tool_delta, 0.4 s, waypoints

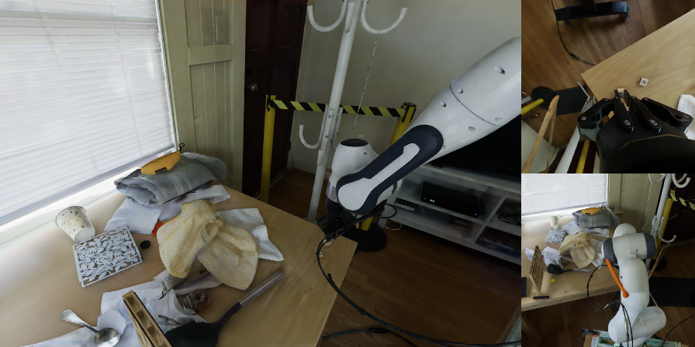R 265 604 610, 2 100 1, -87 2 -49, 17. Camera 642, 3 52 85, 100 -5 0

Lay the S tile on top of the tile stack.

R496503500498500501483
